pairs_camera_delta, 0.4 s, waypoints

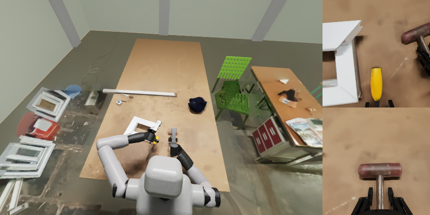R 111 293 1296, 4 -12 99, 100 8 -3, 29. L -59 304 1217, 8 41 91, 92 33 -23, 38. Camera 1221, 2 -62 -79

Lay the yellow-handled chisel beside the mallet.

R: position x=+4 y=-9 z=-31 rotation rx=+0.0 ry=+0.1 rz=-0.2 grip=+1 | L: position x=+2 y=+26 z=+39 rotation rx=+0.2 ry=+0.6 rz=+0.6 grip=-1
